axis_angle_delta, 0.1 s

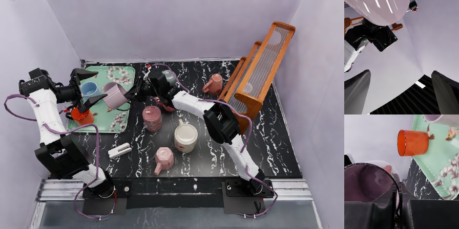R 376 236 172, 25 93 -27, 13 -31 -94, 5. L 321 305 321, 54 -69 -48, 84 40 37, 88. Camera -179 20 953, 50 1 -86, 0 -100 -1

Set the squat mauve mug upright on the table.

right position: -0.9 -1.0 4.2; rotation: -0.37 -0.92 0.10 8.6; gripper: 0.0
left position: -2.1 0.9 0.0; rotation: 0.96 -0.06 -0.26 13.4; gripper: 8.9
